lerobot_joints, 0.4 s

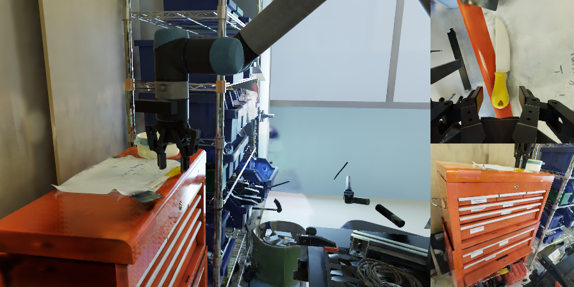R joints -187 -55 93 -129 -90 -88, 668 48 352, 1 -1 -100, 99 -17 1, 50. Camera 370 791 581, 25 -94 -22, -97 -25 0
{"j1.pos": -187.4, "j2.pos": -54.5, "j3.pos": 93.1, "j4.pos": -129.0, "j5.pos": -90.2, "j6.pos": -87.7, "grip.pos": 59}

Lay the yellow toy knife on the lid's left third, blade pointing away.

{"j1.pos": -187.4, "j2.pos": -54.6, "j3.pos": 92.8, "j4.pos": -128.1, "j5.pos": -90.0, "j6.pos": -87.4, "grip.pos": 0}
